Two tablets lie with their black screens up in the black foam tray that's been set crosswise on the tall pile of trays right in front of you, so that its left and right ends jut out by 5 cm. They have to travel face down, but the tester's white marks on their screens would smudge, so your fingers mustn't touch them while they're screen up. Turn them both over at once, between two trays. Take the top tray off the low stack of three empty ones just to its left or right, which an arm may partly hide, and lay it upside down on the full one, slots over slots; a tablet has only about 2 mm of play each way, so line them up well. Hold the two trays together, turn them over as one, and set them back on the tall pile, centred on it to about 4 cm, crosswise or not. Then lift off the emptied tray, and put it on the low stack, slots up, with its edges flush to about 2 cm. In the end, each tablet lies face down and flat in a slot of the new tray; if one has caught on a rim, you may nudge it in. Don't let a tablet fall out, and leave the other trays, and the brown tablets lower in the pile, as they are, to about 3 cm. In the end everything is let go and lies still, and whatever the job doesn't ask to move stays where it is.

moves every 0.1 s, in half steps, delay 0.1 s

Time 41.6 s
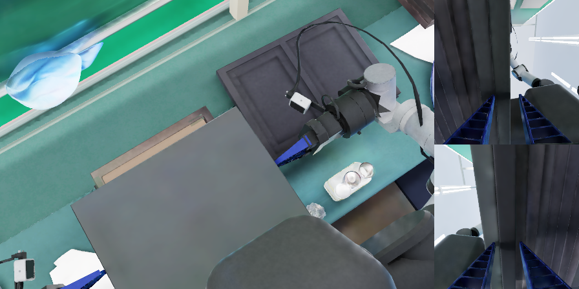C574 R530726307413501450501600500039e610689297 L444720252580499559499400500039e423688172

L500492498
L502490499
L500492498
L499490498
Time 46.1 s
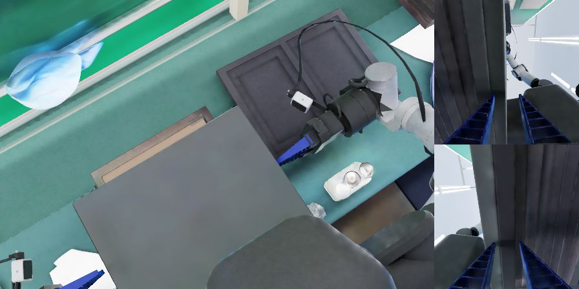C574 R531726307413502450502600500039e610687298 L444718252580499560499400500039e422686171

L500508500
L500508500
L500508500
L500508498
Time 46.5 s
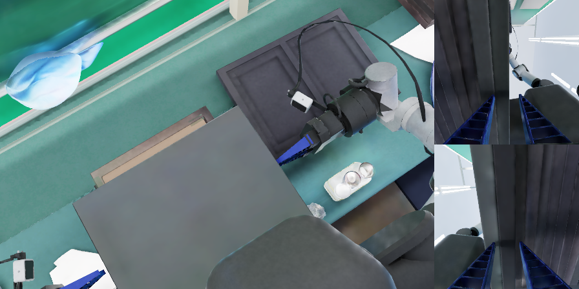C574 R531726307413502450502600500039e610687298 L444720252580499560499400500039e423687172

L500508498
L500508500
L504504501
L505502503
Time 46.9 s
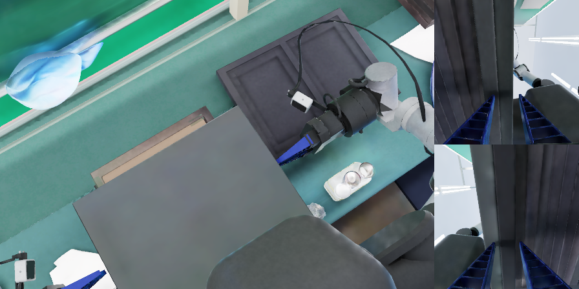C574 R531726307413502450502600500039e610687298 L444721252580499559499400500039e423688173

L503502503
hold
Le497492495
Le497492495
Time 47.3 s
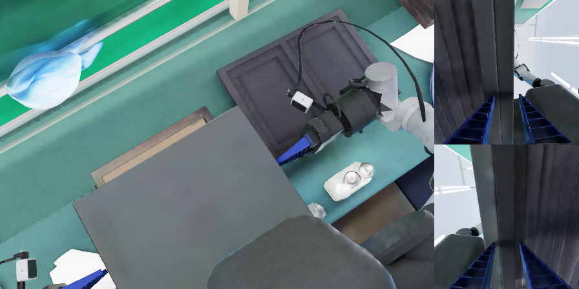C574 R531726307413502450502600500039e610687298 L445721252580499559499400500039e423688173

hold
hold
hold
R495500495
R490502489
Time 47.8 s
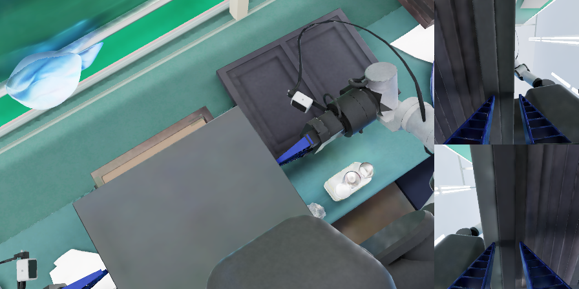C574 R531726307413502450502600501039e611687298 L445722252581499559499400500039e423687173

R487500487
R492500490
R492500492
R489500493
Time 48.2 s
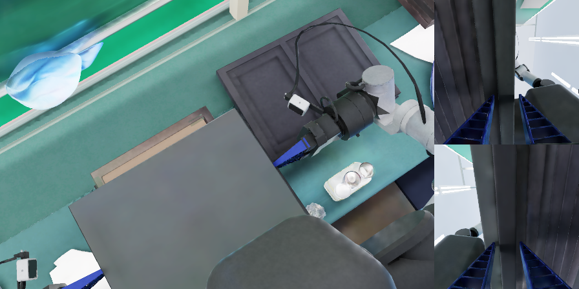C574 R529726305413501451501600501039e611687298 L445722252581499559499400500039e423687173

R490500491
R492502492
R492502492
R492502492
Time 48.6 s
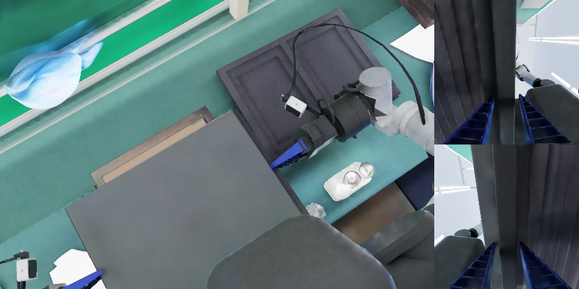C574 R527726304413502451501600501039e612687297 L445722252581499559499400500039e423687173

R492502492
R492502492
R492500492
R493502494
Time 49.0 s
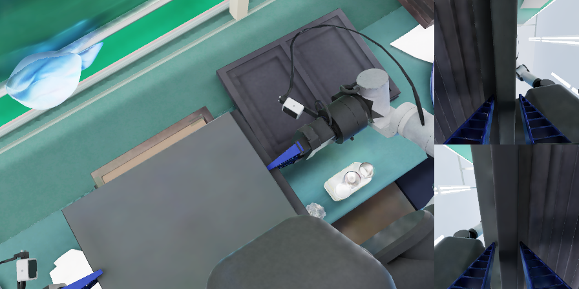C574 R525726303413501451501600501039e612687297 L445722252581499559499400500039e423687173

R493502494
R493502494
R492500492
R492500492
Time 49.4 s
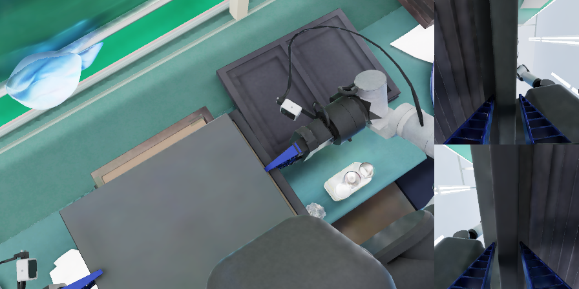C574 R524726303413502451501600501039e612688297 L445722252581499559499400500039e423687173

R494502492
R493502494
R495502495
R499502498
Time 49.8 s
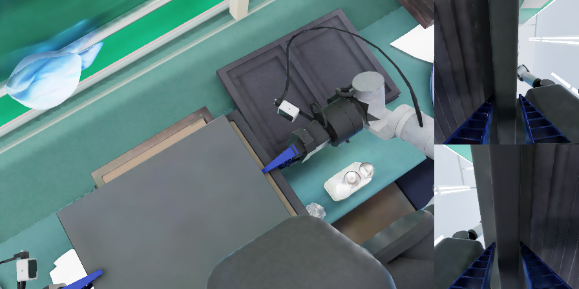C574 R523726302413501451501600501039e612688297 L445722252581499559499400500039e423687173

R499502498
hold
hold
hold
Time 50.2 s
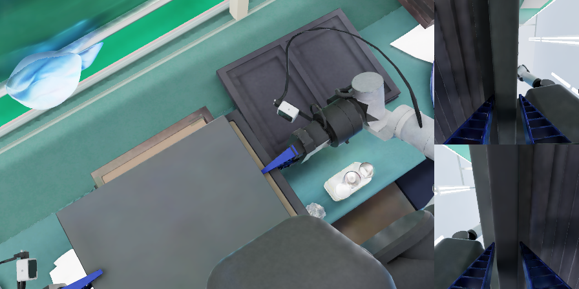C574 R523727302413502451502600500039e612688297 L445722252581499559499400500039e423687173

R509498504 L500500500500498500470
R518498511 L500500500500498500470
R522500518 L502500499500500500482
R524498520 L500500498500500500485
